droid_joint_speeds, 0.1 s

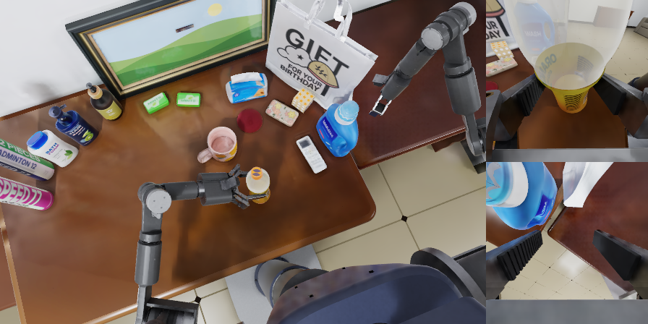R joints -56 58 81 -102 42 130 -22, 453 -421 195, -3 -1 -100, 64 -77 -1, 74. L joints -94 -94 117 -105 -57 86 57, 351 1 142, -16 -87 -47, -99 12 11, 63. Camera 191 123 1183, 23 -9 -97, -35 -94 1

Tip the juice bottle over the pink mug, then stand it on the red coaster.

[0.00, 0.00, 0.00, 0.00, 0.00, 0.00, 0.00, 0.01, 0.16, -0.16, -0.11, 0.13, -0.13, -0.50, -0.75, 0.37]
